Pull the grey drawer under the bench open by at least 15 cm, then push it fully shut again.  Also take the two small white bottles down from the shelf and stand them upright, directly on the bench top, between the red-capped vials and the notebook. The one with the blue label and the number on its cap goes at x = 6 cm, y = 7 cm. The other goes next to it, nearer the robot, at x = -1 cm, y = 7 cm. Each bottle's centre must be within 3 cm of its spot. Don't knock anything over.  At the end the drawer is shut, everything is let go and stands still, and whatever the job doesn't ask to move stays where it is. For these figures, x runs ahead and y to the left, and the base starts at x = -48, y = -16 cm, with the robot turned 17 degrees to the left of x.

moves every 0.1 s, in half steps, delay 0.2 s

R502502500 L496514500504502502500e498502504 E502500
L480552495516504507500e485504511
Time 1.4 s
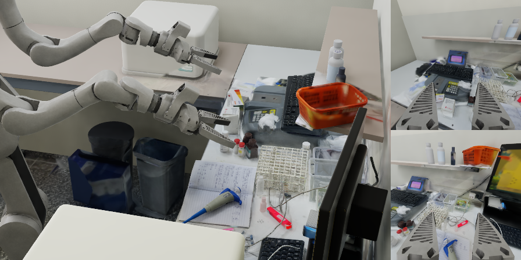C532 R526743629589546504506497400119e369719629 L520739742590543503504497400119e363719743 E500530

L459606490533510516500e471508522
L428662492549516523500e454512533
L396702492559524527500e439514543
L356736488566532532500e425512548
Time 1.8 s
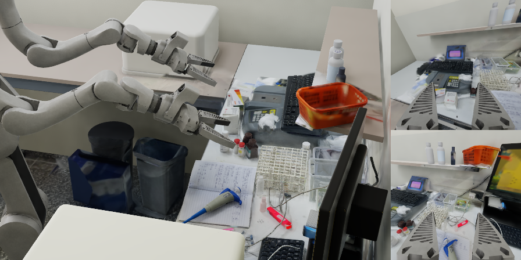C532 R526743629588547504506497400119e369719629 L514752739587548505498513401119e359720746 E500530

L316758487570540536500e419508551
L376664501543524522500e446504533
L352662504541530524500e444500533
L286702486554550529500e427496542
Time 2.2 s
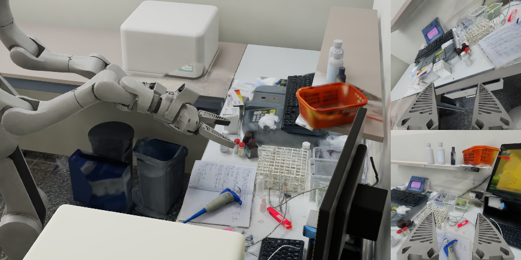C532 R526743629589546504506497400119e369719629 L487795735578562510471550418119e346722754 E500530

L330658496537534526500e444496531
L315642509535536524500e444492531
L254662494540554530500e434488536
L308624503527536526500e448490525
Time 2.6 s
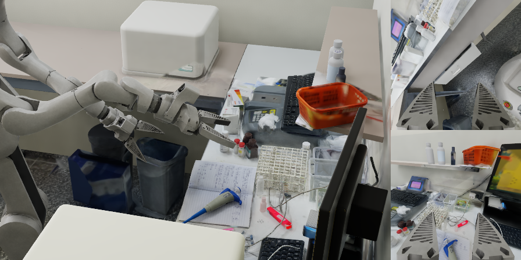C532 R526743629589546504506497400119e369719629 L455826733570571510444563446119e335721760 E500530

L319598516521532521500e454488525
L287598504521542523500e452484525
L277594513520540527500e452484525
L365548516513524517500e471488516
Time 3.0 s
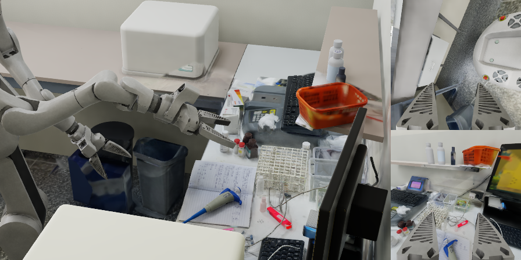C532 R526743629589546504506497400119e369719629 L415850731559581505422559478119e326720765 E500530

L444520507504510506500e488494507
L484506501
L494502500
L496502500
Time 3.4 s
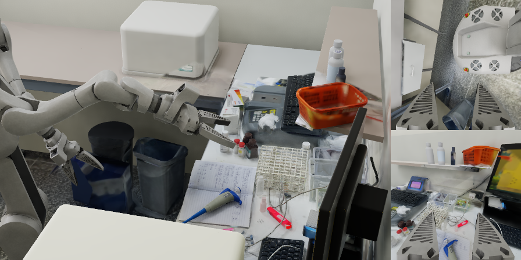C532 R526743629589546504506497400119e369719629 L391859733551586503415552495119e321717768 E500530

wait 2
R500488504e500500500
R497458520504500496500e502500498
R493418544510498493500e504500494
R482388563511494491500e507498490
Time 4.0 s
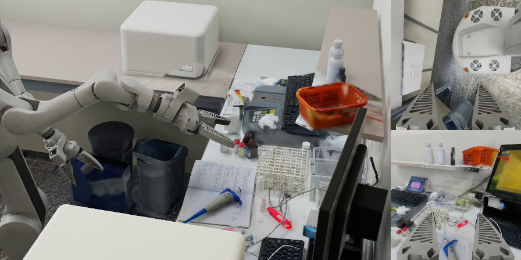C532 R526741630589546504505498400119e369719629 L391860733552586503415552495119e320717768 E500530

R469366582509488488500e509498488
R450358599509484488500e511496489
R432360608505480488500e511496489
R418370609499476488500e511496489
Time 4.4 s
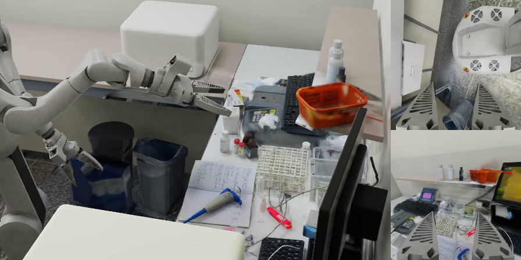C532 R521718645591539512511505401119e370719628 L391860733552586503415552495119e320717768 E500530

R410388601495476488500e511496489
R413410585493478488500e509496488
R426436566491482489500e509498490
R452462539492488494500e506496494
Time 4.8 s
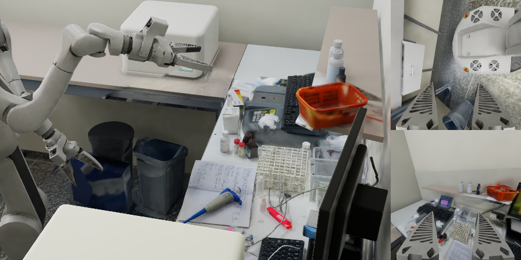C532 R505694667591532527528504404119e372718626 L391860733552586503415552495119e320717768 E500530

R479484515496494498500e506498498
R494498504
hold
hold
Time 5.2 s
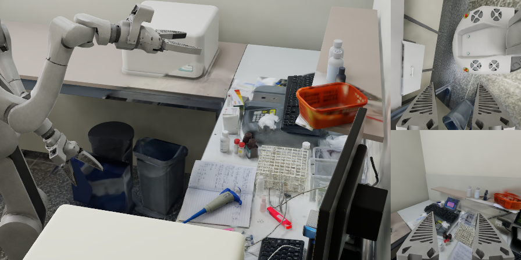C532 R497687674590529533534499406119e373718624 L391860733552586503415552495119e321717768 E500530

hold
B505502498
B509503496
B514505494
B518506493
B520507492
B520507491
B520508491
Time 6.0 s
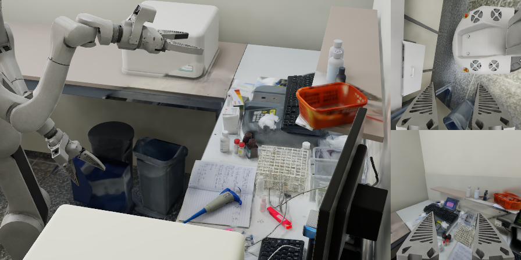C532 R499687673590529532534499406119e375718625 L394860734552586502414552496119e324717770 E500530

B520508491
B520508491
B521508491
B521508491
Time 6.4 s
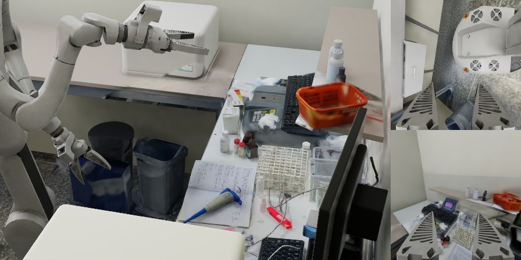C532 R503687673591529530532499405119e378718627 L398860736552586502414552497119e329717772 E500530

B521508492
B521508492
B521507491
B520507491
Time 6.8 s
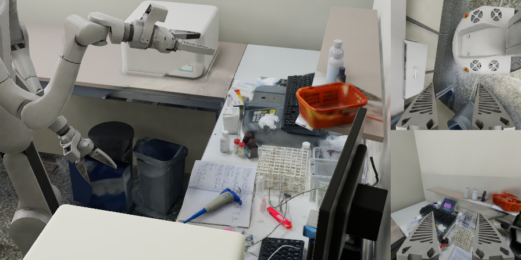C532 R508687673591529529530499405119e382718629 L405860738552586501414552499119e336717775 E500530

B520507491
B520508492
B520508492
B520508492
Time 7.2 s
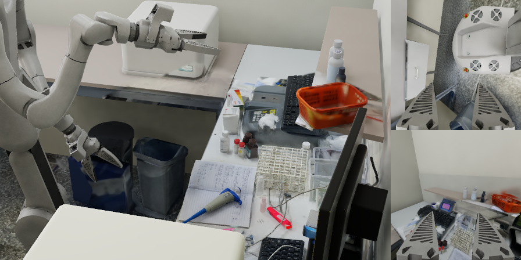C532 R512687673592529527529499404119e386718631 L410860739552586500414552500119e342717778 E500530

B521508491
B521508491
B521508491
B521508492
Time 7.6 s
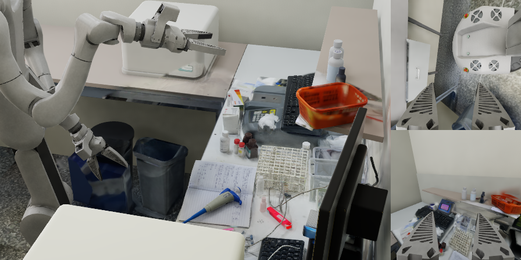C532 R517687673592529525527499404119e390718633 L416860741552586499414552502119e349717781 E500530

B520508492
B520508491
B520508491
B520507491
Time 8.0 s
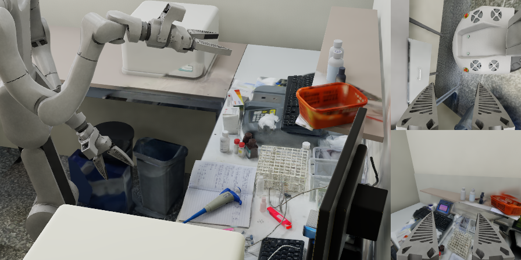C532 R521687672593529524525499403119e394718635 L422860742552586498414552503119e355717783 E500530

B521507492
B521507492
B521508492
B520508491
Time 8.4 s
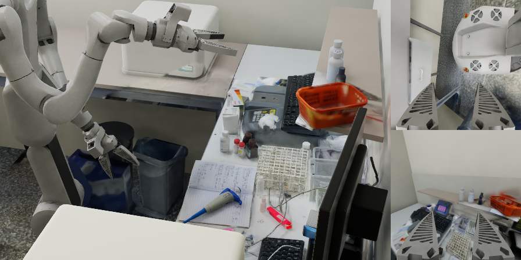C532 R525687672593529522524499403119e397718637 L427860743552586497414552505119e361717785 E500530

B520508491
B520508491
B520508491
B520508492
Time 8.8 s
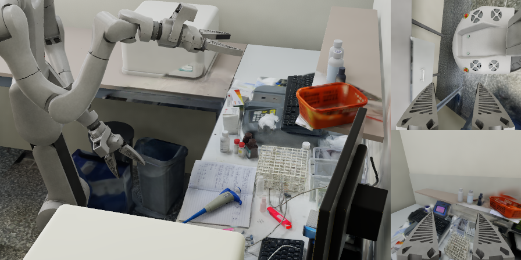C532 R530687671593529521522499402119e401718638 L433860744551586496415552506119e368717788 E500530

B521508492
B521508492
B521508491
B520508491
